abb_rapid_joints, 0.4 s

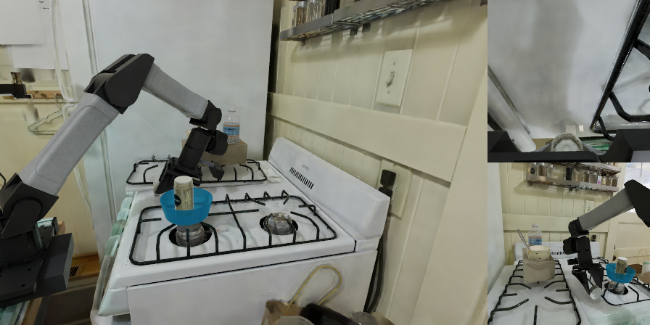R joints 20 132 103 -83 -12 29, 276 162 63, -42 7 -90, -20 -98 2, 41. Camera 175 -539 367, 44 84 -31, 89 -45 4
MoveAbsJ [20.2,132.3,103.0,-83.2,-12.1,29.3], vmax, fine, tool0;
g_MoveTo 41.4;

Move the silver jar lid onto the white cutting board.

MoveAbsJ [19.8,133.4,102.3,-80.9,-13.4,29.5], vmax, fine, tool0;
g_MoveTo 35.0;
